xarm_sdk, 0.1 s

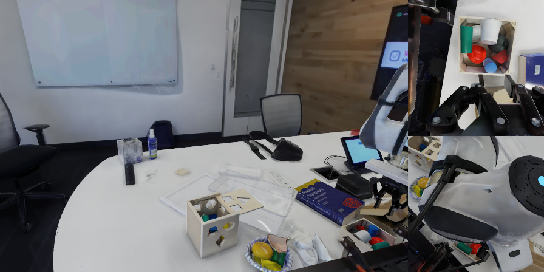R 322 -201 152, 0 8 -100, 98 18 1, 39. Camera -147 609 661, 90 -28 -35, -29 -96 3
arm.set_servo_cartesian([322.4, -200.7, 151.7, 179.4, -4.7, 100.3])
arm.set_gripper_position(381)

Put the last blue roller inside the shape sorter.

arm.set_servo_cartesian([329.9, -206.3, 145.9, 179.5, -4.5, 100.5])
arm.set_gripper_position(377)
